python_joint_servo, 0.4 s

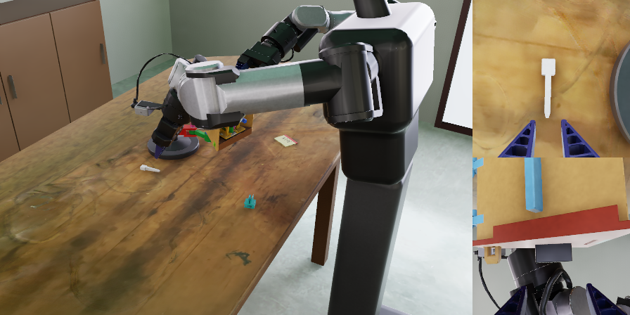R joints -38 -71 28 -120 69 -40 -136, 373 -37 243, 24 83 -50, -97 23 -9, 47. L joints -79 49 -75 -86 56 67 14, 535 156 66, 49 6 -87, 18 -98 4, 22. Camera -241 1130 788, 40 -76 -51, -88 -47 0
right.servo_j([-0.660, -1.241, 0.493, -2.094, 1.201, -0.700, -2.374])
right.gripper.move(0.047)
left.servo_j([-1.377, 0.852, -1.306, -1.498, 0.985, 1.166, 0.243])
left.gripper.move(0.022)

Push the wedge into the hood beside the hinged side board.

right.servo_j([-0.656, -1.236, 0.488, -2.094, 1.207, -0.704, -2.371])
left.servo_j([-1.374, 0.819, -1.332, -1.454, 0.956, 1.146, 0.283])
